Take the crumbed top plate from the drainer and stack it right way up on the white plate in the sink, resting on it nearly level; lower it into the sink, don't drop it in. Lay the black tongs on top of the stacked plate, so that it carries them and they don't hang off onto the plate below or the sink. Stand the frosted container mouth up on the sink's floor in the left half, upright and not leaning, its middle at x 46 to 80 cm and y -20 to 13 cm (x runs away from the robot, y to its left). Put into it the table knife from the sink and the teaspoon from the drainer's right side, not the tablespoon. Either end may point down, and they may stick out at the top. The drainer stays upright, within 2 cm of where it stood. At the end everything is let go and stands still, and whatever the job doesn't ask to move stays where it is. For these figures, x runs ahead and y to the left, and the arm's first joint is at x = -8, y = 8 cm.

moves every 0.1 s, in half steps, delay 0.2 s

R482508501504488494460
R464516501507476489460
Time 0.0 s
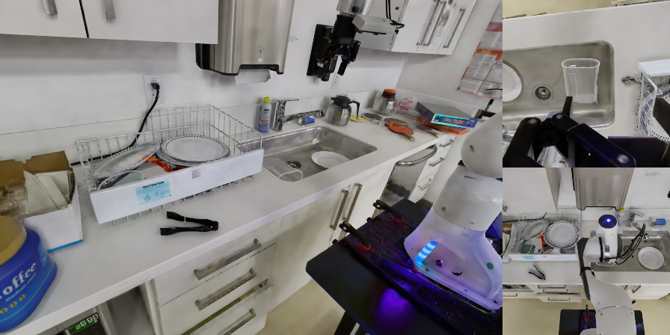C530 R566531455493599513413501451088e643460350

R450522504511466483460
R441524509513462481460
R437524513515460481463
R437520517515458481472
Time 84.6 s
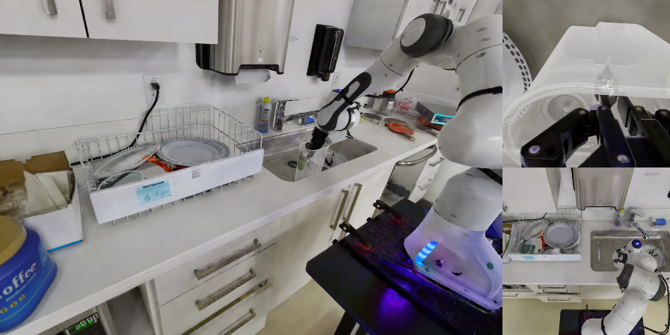C530 R586634525487598518422501437017e630497432

R475366462496500500500
R453400444
R443440434494500502500
R430472431496500504524
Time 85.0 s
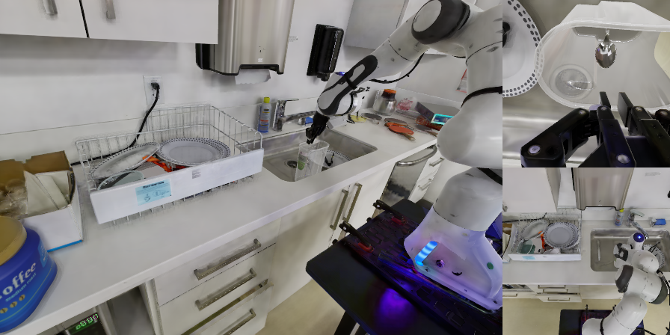C530 R583617528486597521422503437017e630490427

R423488436496500504524
R423492442500500506521
R420502450502500506512
R422510456504500506500
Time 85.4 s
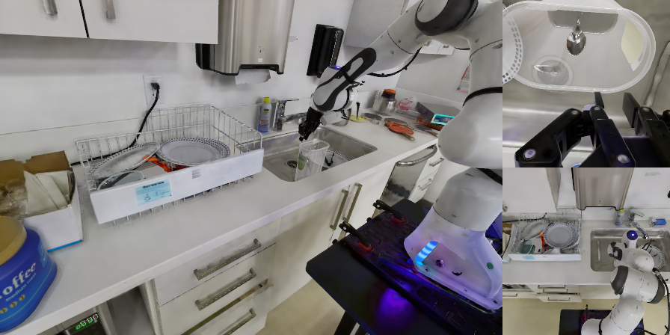C530 R572613521485597521423501436033e626485423

R425518460504500506500
R448516472
R448528478504500504500
R446536482
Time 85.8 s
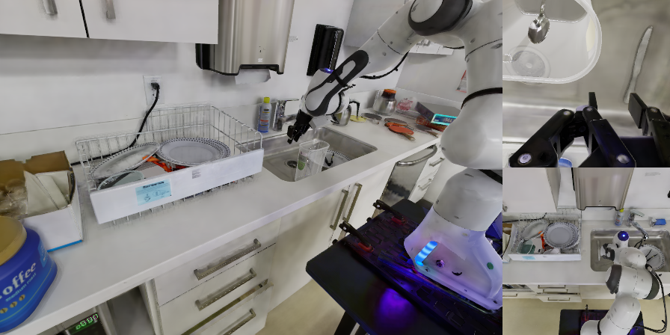C530 R558615515481596523423500436041e620486422

R436546481504500504500
R445540484
R445548486504500504500
R449556492
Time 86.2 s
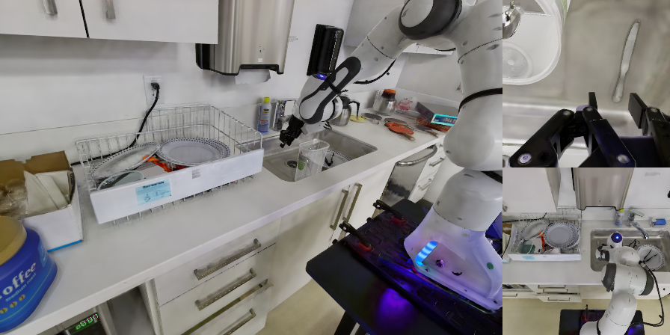C530 R550619511479595525424500436041e615488423

R449562494504500502500
R457576493
R463586493
R474586496502500502500
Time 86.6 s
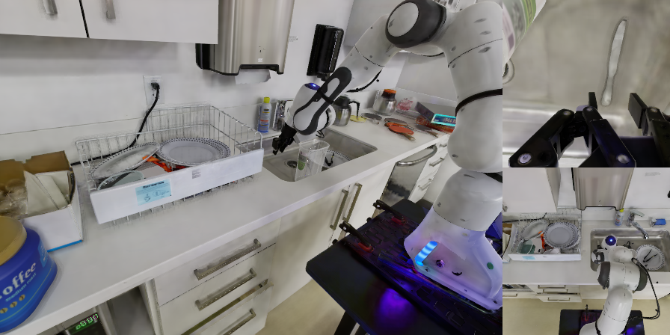C530 R542627508478594526424500435041e608493424

R480590498
R486588501
R488580503
R490562505
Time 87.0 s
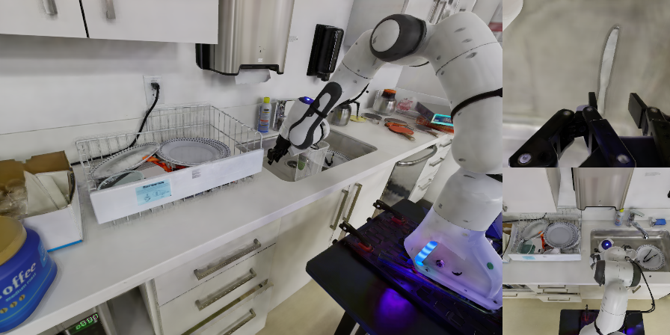C530 R538640504477594526424500435041e602501427

R491550509
R491540511
R493536513
R493532513
